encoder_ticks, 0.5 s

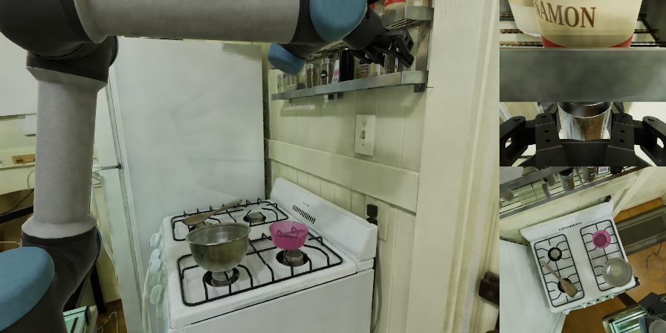R joints -208 -77 80 -152 -80 -6, 742 -194 532, 83 -25 -49, -29 -96 0, 40. Camera 86 -476 437, 60 77 -21, 79 -62 -4
-317,1168,2954,314,1135,1983,40

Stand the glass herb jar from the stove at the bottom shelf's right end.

-317,1169,2955,313,1135,1983,60
